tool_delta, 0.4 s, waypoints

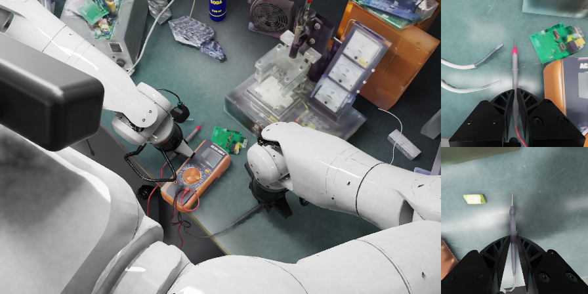R 94 842 302, -2 100 -1, 56 0 -83, 12. L -106 845 455, 17 96 24, 79 1 -61, 12. Camera 860, 0 88 48, 100 0 0

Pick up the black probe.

R499500472500500500512 L509501471500500500512
